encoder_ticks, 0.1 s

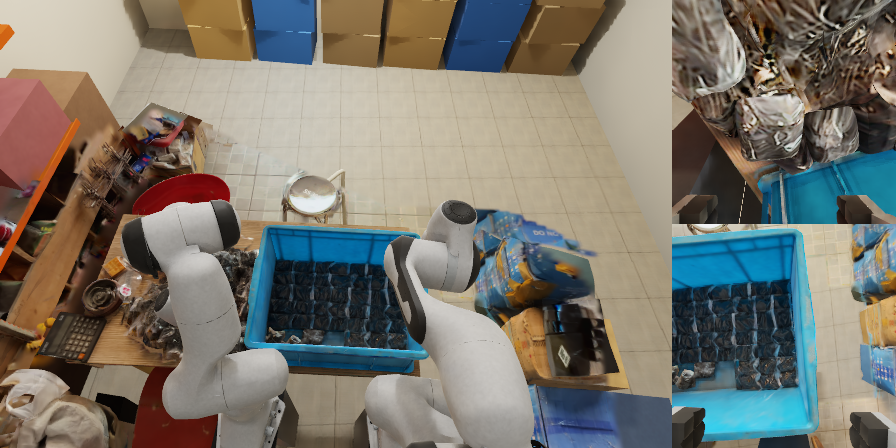R joints -1 -39 -1 -160 1 120 46, 323 -217 479, 0 2 -100, -5 -100 -2, 78. L joints 19 35 14 -153 -70 147 74, 194 346 116, -6 -48 -87, 96 -25 8, 64. Camera -123 -11 1382, 53 3 -85, 11 -99 3
2040,1601,2037,232,2056,3413,2571,78,2266,2445,2205,306,1256,3726,2893,64

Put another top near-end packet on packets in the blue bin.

2040,1601,2037,232,2056,3413,2571,78,2275,2492,2192,337,1237,3741,2911,65
